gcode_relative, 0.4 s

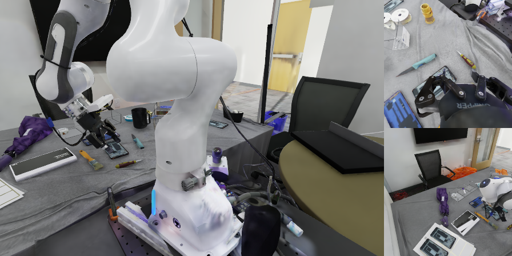R 420 23 62, -34 -46 -82, -76 64 -5, 76. Camera -315 224 433, 72 -58 -38, -63 -78 0

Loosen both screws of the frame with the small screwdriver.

G91 G1 X-41.9 Y10.4 Z-3.1 A-14.2 B9.1 C23.8 S35.8
